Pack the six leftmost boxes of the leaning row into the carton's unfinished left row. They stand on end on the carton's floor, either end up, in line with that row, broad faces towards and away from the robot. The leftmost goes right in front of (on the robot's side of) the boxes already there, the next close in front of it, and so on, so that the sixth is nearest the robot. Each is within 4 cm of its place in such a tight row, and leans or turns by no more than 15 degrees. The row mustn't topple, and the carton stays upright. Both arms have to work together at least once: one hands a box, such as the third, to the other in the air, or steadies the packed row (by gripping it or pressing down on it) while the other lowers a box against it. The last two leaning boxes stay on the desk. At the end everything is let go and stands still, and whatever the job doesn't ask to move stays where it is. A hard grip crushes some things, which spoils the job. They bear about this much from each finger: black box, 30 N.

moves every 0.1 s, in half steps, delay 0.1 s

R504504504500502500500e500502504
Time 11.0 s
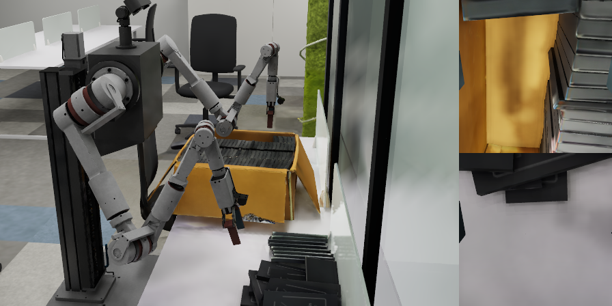C520 R509679573528596497487501401078e444675561 L540663779498600501491501400077e498656784

R516516517504508502500e504506518
R529530534506520503500e508512539
R539546551508528503500e511516559
R546558568508534503500e509520576
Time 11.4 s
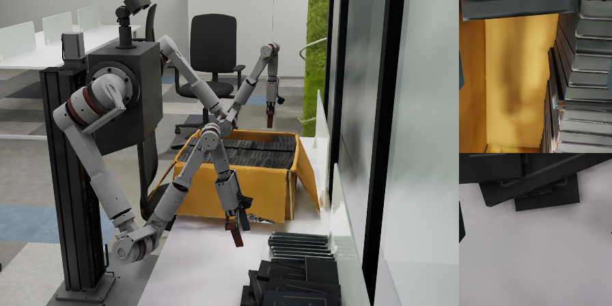C520 R515685579527596496471504404078e445677568 L540663779498600501491501400077e498656784

R550568584507538505500e510518589
R551572598504542504500e511516601
R548572610502542502500e508512612
R545568620498540500500e505506618
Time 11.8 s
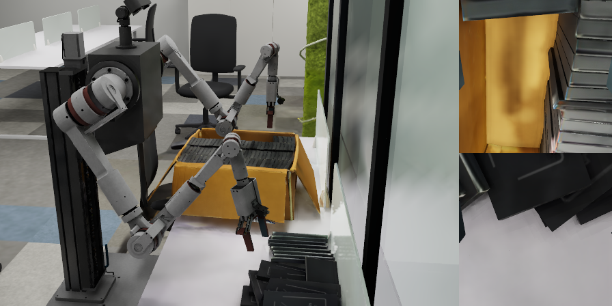C520 R524697594524597491444506417078e446680585 L540663780498600501491501400077e498656784

R541560627493540495500e501500622
R536548633491536491500e493494623
R530532634489530487500e491488619
R528514632488526481500e486482612
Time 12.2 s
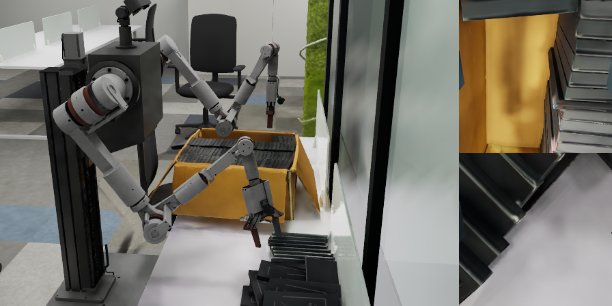C520 R534709621526594476419507442078e445680612 L540663780498600501491501400077e498656784

R524500628490520477500e483480604
R521486619492516477500e482478592
R518478607492512477500e483476580
R514476591494506478500e486478564
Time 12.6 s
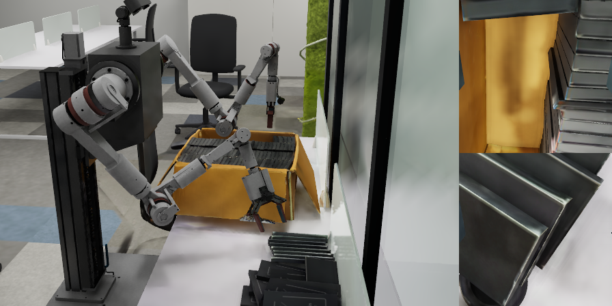C520 R539707642536587466414518453078e442676630 L540663780498600501491501400077e498656784

R508478570497502484500e488484545
R504488540497502492500e494490527
R502498518e499496510
R503502506
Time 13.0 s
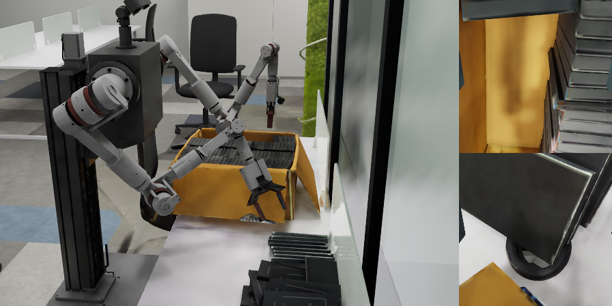C520 R540703654543582462414525456078e440673638 L540663780498600501491501400077e498656784

hold
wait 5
R503530484498498500500e490512483
R507584449496496500500e476532454
R504596437494496501500e471536446
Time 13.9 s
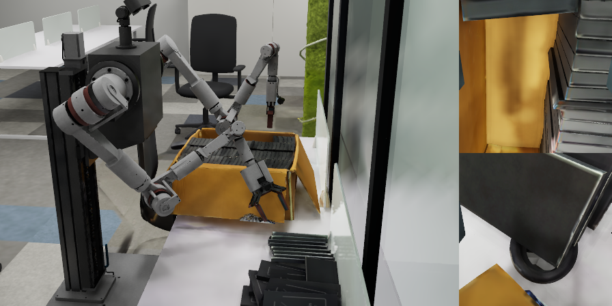C520 R542710651545581462415525453078e439675636 L540663780498600501491501400077e498656784

R499554462e483518471
R499514488
hold
hold
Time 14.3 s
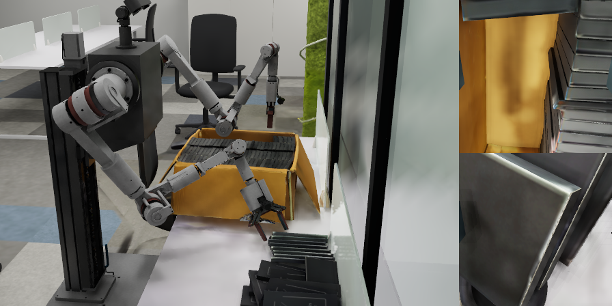C520 R541718645545580460415523452078e437679630 L540663780498600501491501400077e498656784

hold
R500502500
R500504498
R500504496e521506468
R500504498e526506459
R505500491
R501502494
R500504496
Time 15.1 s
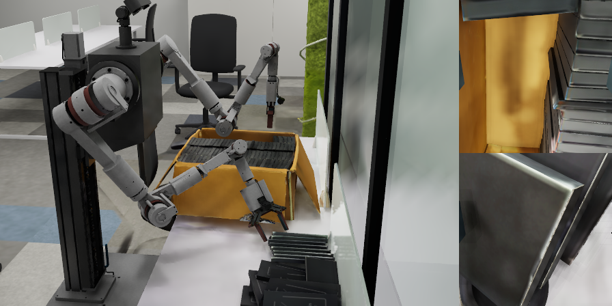C520 R542719645545580461415524452078e439679626 L540663780498600501491501400077e498656784

R500504498e521502470
R500504498e527502463
R505502491
R501504494
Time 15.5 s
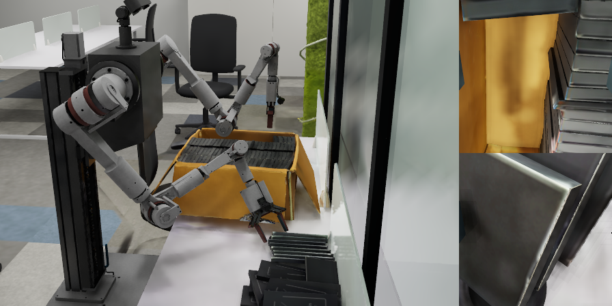C520 R541719645545581461415524452078e442680622 L540663780498600501491501400077e498656784

R500504496
R500504496e516500476
R500504496e520500474
R503502494
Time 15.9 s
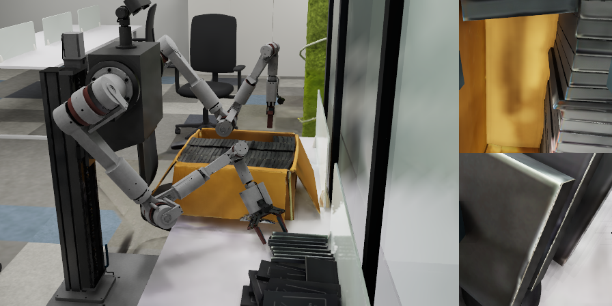C520 R541721644545581461415524452078e444680619 L540663780498600501491501400077e498656784

R500504496
R500504498
R500504498e515498483
R500504496e516498478
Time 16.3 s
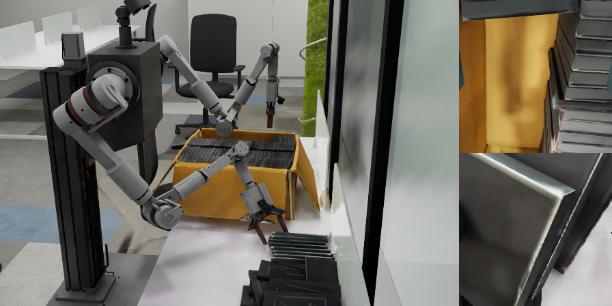C520 R541721644545581461415525453078e445680617 L540663780498600501491501400077e498656784

R501502494
R502504496
R500506496
R500500500
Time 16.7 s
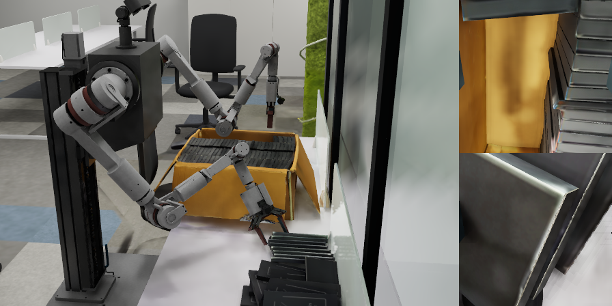C520 R542721644545580462416525452078e446680615 L540663780498600501491501400077e498656784

R500500500
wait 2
R496502498
R492504497
R482504498
R474504500
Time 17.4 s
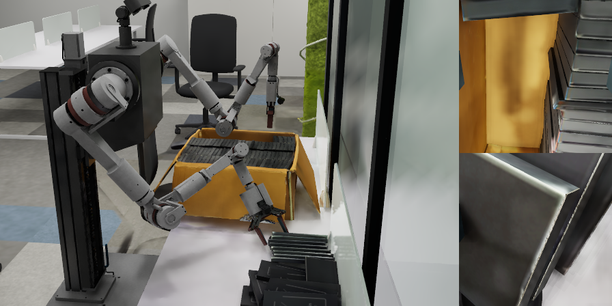C520 R541721643546580461416525452078e446680614 L540663780498600501491501400077e498656784

R470504501e492508483
R470502501e494506480
R472502499
R470502501
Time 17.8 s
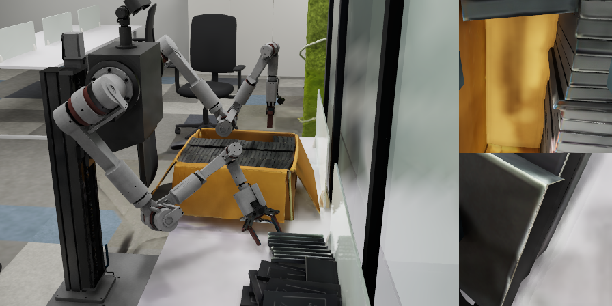C520 R535721643546580461416525452078e443682612 L540663780498600501491501400077e498656784

R470502501
R470502501
R482488504507486493500
R495476507513472487500e470520428
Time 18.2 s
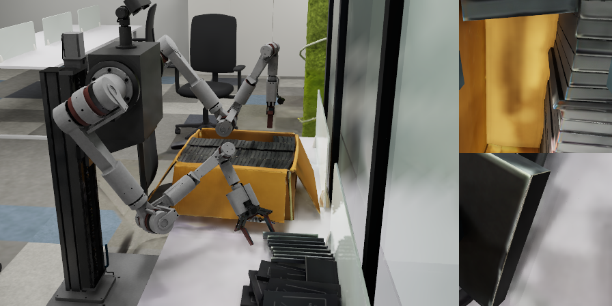C520 R530721644547580463417526451078e439684609 L540663780498600501491501400077e498656784

R496476498515470483492e460520411
R493480493515470483492
R489486491515470485486
R489486489515470483491
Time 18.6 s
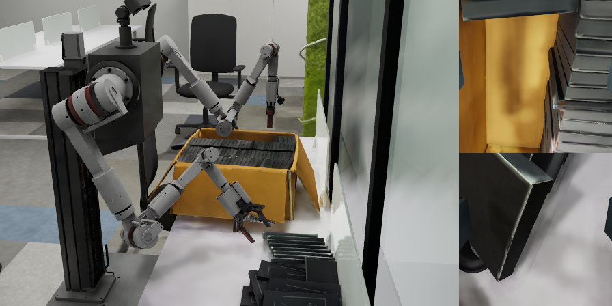C520 R529716645563576485434542438070e430687592 L540663780498600501491501400077e498656784

R489486489515472483487
R487488487515472485492
R489486489515470485488
R491486487515470485492
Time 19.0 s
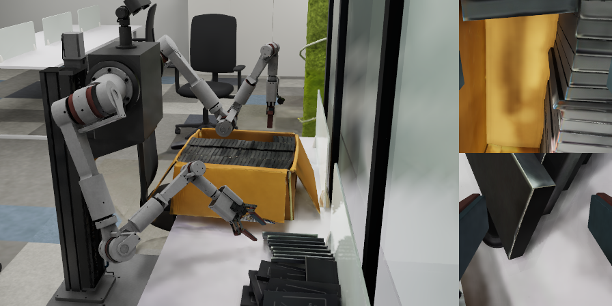C520 R527712645573568509455557431056e420686570 L540663780498600501491501400077e498656784

R491486485513470483487
R489486485513470483491e453458398
R491496487507484491495e469476447
R497504488
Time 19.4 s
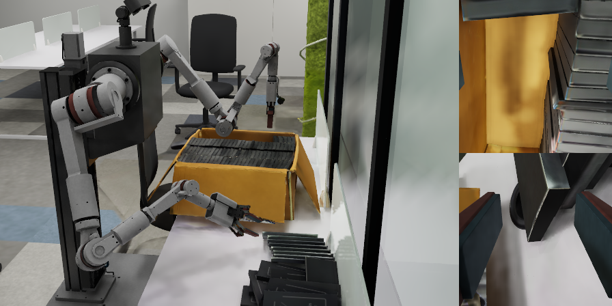C520 R524709643576557532478568430042e411679549 L540663780498600501491501400077e498656784

hold
hold
R507508505504492496495
R515516509507484491495
R514520501505484491500
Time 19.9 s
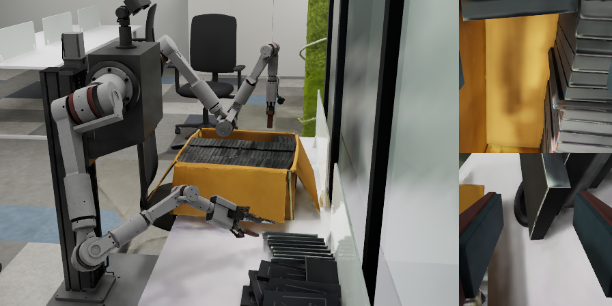C520 R526710645576553539485572432038e411677545 L540663780498600501491501400077e498656784

R516518503503490494492
R519518506504494498494
R521516510504494498494
R521516510502494496500
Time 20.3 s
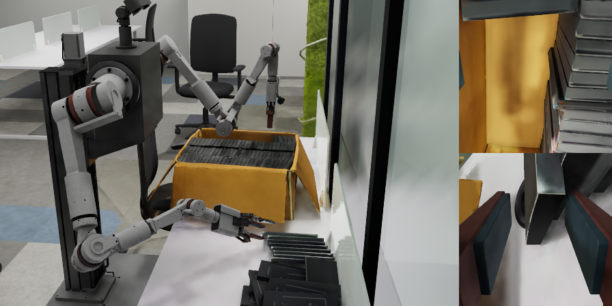C520 R529713646575549545491574433031e413674541 L540663780498600501491501400077e498656784

R519516510502494496500e514502503
R511508507502496498488
R504504500500500500494
R500500500500500500488
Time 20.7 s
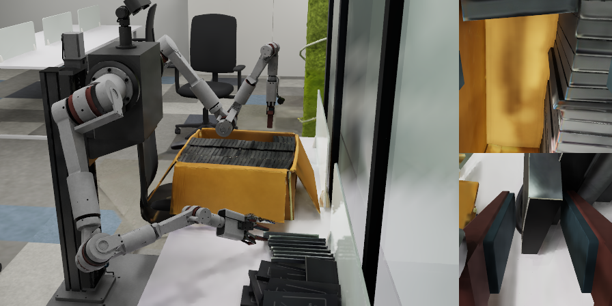C520 R532716647574547548495575434024e415674541 L540663780498600501491501400077e498656784

R500500500500500500488
R500500500500500500489
R500500502500500500493
R500500500500500500494
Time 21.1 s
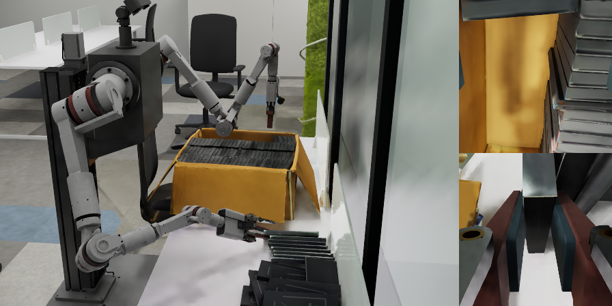C520 R532715648574547548495575434013e415674541 L540663780498600501491501400077e498656784

R500500500500500500495
R500500500500500500504
R500494500 L500496500
R500488500 L500492500
R500468500 L501478492496506498500
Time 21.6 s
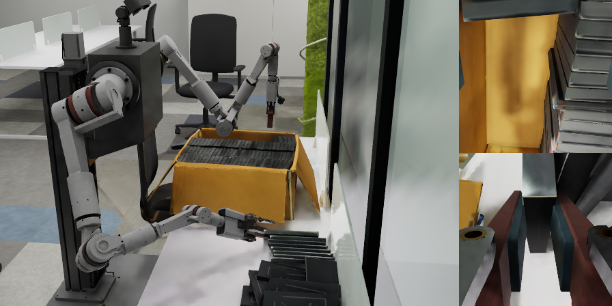C520 R532715648574547548495575434013e415674541 L541662780499600502491501400077e498656784

R500450500 L501466486493510495500
R502440502500498496500 L502460474487518491500
R501438506497496494500 L503460462481526488500
R499442508495492490500 L502462458479528486495
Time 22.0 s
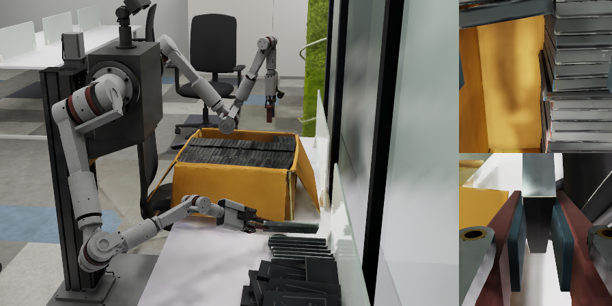C520 R531704648574547548496574433013e418672539 L541655774504600492478493403077e501652781

R499444510495490486500 L500464458479530486495
R497446512495488484500 L500464458479530486494
R495446516494486482500 L502464458479528488494
R497446516492486481500e507492489 L502464458479528488492
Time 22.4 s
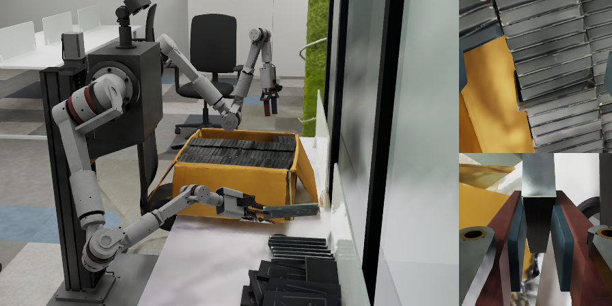C520 R531694650575542552509571431013e421670536 L541648766510597477458483411074e503650776

R495448516490486481500e507492491 L500464458479528486493
R494448519492484481500 L500464458479528486492
R496446518492484481500 L500464460479528488495
R495448516492484481500 L500464460479528488493
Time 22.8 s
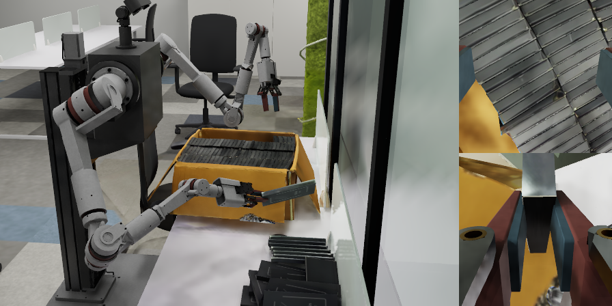C520 R530682655574534559529563428013e424666533 L540640757512590458436475427066e504647771

R495446516492484479500 L500464458479528486495
R495448516492484479500e519482486 L500464458479530486494e506492499
R496446518492484479500e519482488 L500464458479530488495e505494510
R495448516492486481500 L501466462481528488494
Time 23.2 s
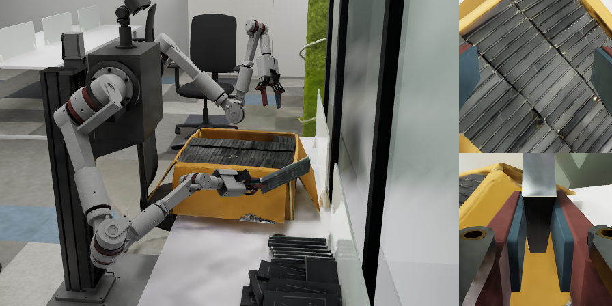C520 R528672658571527565545554429013e429662529 L540633748510582444421472446062e505644768

R495446516492484481500 L501464462481528488494
R495446516492484481500 L498464460479528488492
R497446516492486479500e529476487 L498464460479528486494e503498508
R496446518492484479500e525478492 L498464460479528486493e503500514
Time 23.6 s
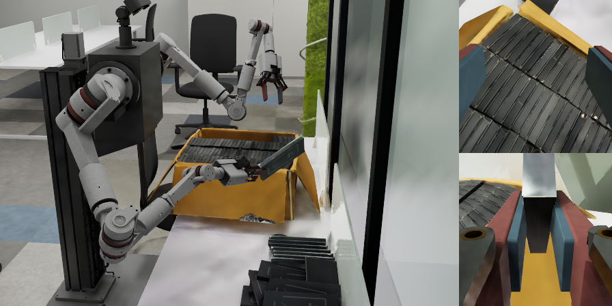C520 R527661662567521572560543432013e436656525 L540625740504572430409474468056e507642767

R496448518492484481500 L499466462481528488495
R495448516492486481500 L500464460479530488494
R495446516490484479500 L500464460479530488494
R495446516490484479500 L498466460479528488494
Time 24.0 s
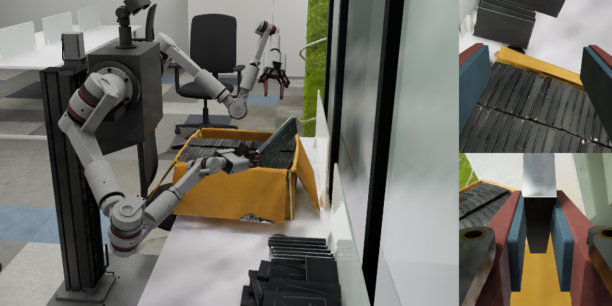C520 R526649666559516579575527439013e443649522 L540617730492559420402482496050e507641767

R497444516492484481500e528472494 L498464460479528488494e505494508
R495446516492484481500e526476498 L498464460481528488492e507492513
R497446516494486480500 L499468464483528487493
R495446516492486479500 L499466462481530488493
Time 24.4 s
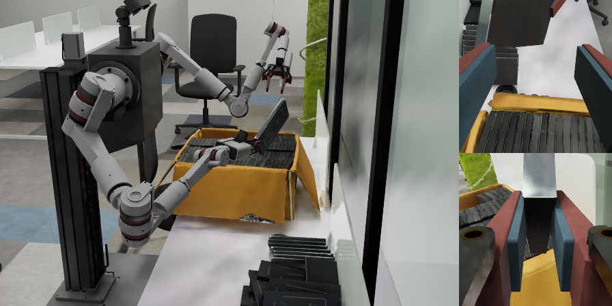C520 R525639669553513584583513446013e450641520 L540610723481549415402491516045e508639767

R495446516492484479500 L498464460479530488495
R496446518492484481500 L498464460479528488493e511484507
R497448516490484481500e521496510 L498464460479528488495e513482513
R499468510495492490500 L500482480490516495500
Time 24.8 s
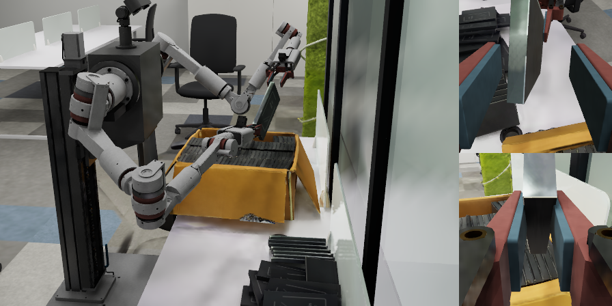C520 R523628673544511589590496456013e458630519 L539602714466537413408505538039e510635765

R500490504 L499494494
hold
hold
hold
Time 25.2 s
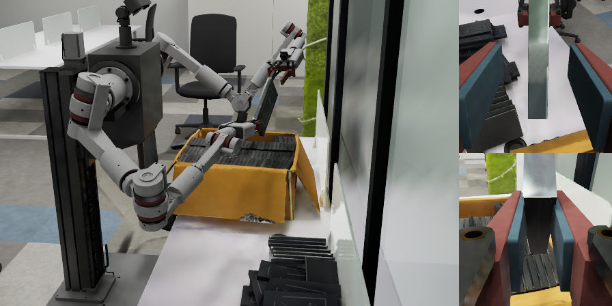C520 R523626674543511590590494458013e459633521 L540600712464535414409507541038e511634766

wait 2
R503492508 L500500500500500500494
R506484518 L500498500500500500494
R508480521e513536531 L498498500500500500495
R508480521e509546537 Le502504524
R503488514 Le503506530
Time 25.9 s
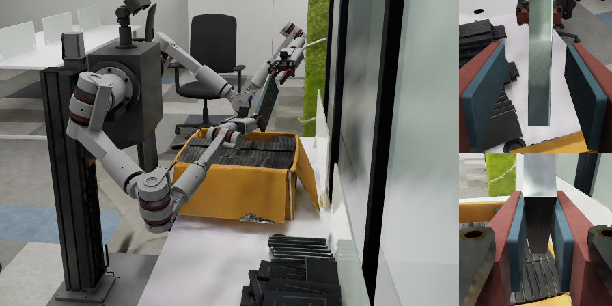C520 R524622678542512590591493458013e462637525 L539599712463535414410508542035e511634767

R503488512 L500502502502500500494
R507486515e507534532 L498498498500500500494
R508482519e506544540 L498496498500500500491
R506484518 L498498498500500500494
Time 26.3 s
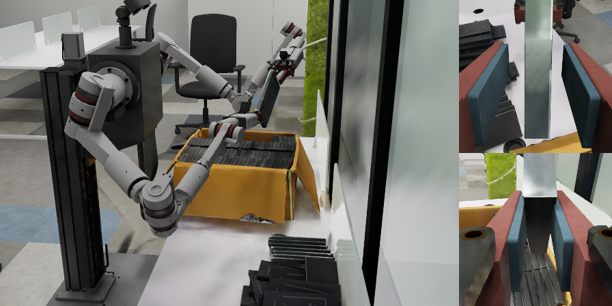C520 R526620681542512590591494458013e464642531 L539600712463535414409507542030e511634769

R503486516 L498500498500500500495e500504524
R503492508e497534528 Le501504528
R500496504e490534523 L500502502502500500494
L500498498500500500494
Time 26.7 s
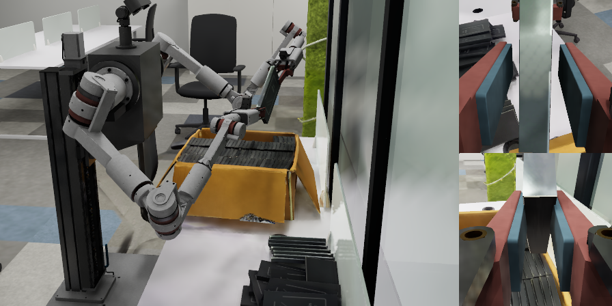C520 R526618683542511590591493458013e464647536 L539600712463536414410508542026e511635771

L500498498500500500488
L500500500500500500488
L500500500500500500489
L500500500500500500492
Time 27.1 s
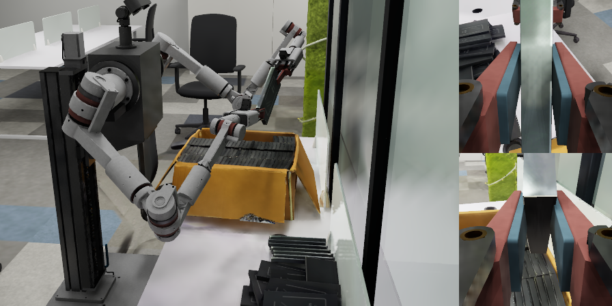C520 R526618683543511590591494458013e464648536 L539600712463536414410508542015e512635772

L500500500500500500495
L500500500500500500495
hold
L500500500500500500504
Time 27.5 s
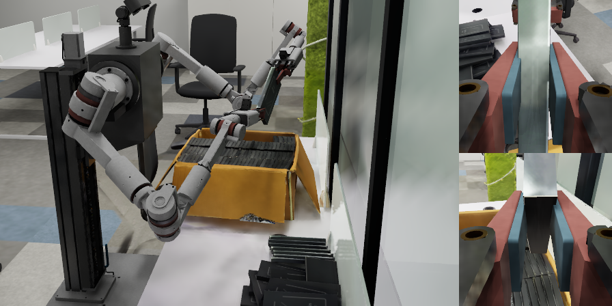C520 R527618683543511590590494458012e464648536 L539600712463536414410507542013e512635772

R500500500500500500521
R500500500502500500521
R500500498502500500516
hold
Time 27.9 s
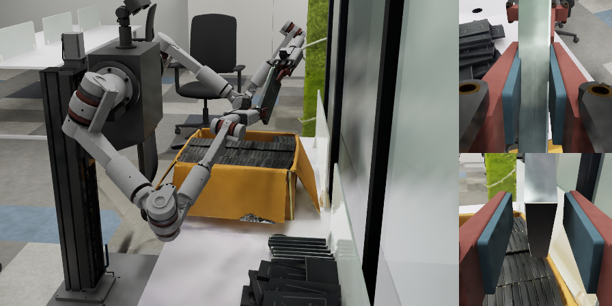C520 R526617683543510590590493458032e464648536 L539600712463536414410507542013e512635772

hold
hold
hold
R493478495500500500540 L510478523
R487458489500500500540 L518458549
